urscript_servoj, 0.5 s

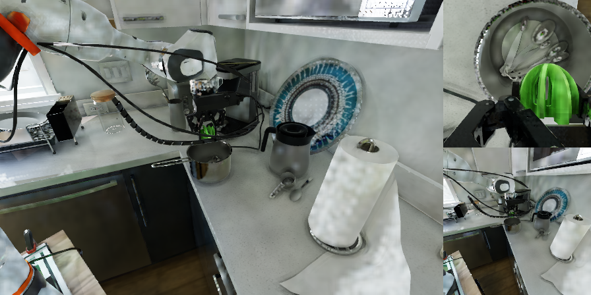R joints 11 13 -16 -100 6 115 -70, 632 -32 162, 2 2 -100, -89 46 -1, 56. Camera 145 -545 549, 63 57 -53, 66 -75 -2
servoj([0.1959, 0.2335, -0.2821, -1.7456, 0.1053, 2.0057, -1.2277])
rq_move(93)

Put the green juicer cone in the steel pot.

servoj([0.1950, 0.2684, -0.2832, -1.6947, 0.0874, 1.9688, -1.2059])
rq_move(211)
